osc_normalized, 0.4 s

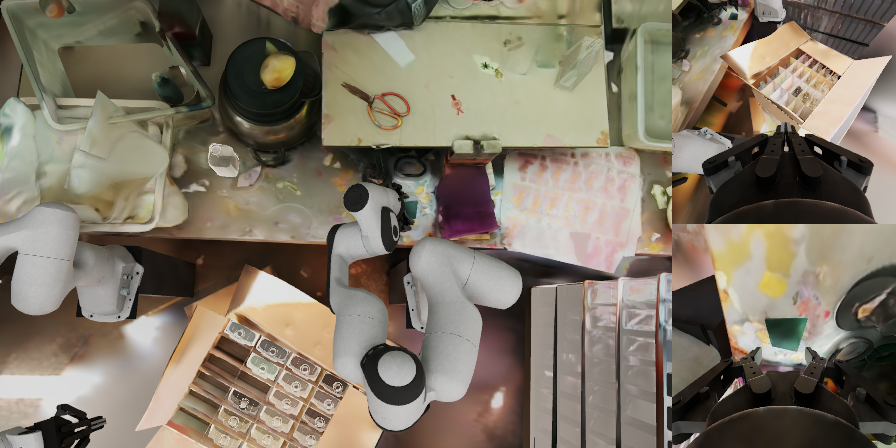R 199 -384 42, 10 -49 -87, 97 23 -1, 68. L -360 335 301, 13 -50 -85, -97 -26 0, 1. Camera -89 -187 1456, 17 1 -99, 4 -100 0

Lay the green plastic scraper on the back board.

[0.001, -0.001, -0.060, 0.002, -0.013, -0.018, -0.62, 0.000, 0.000, 0.000, 0.000, 0.000, 0.000, 1.00]
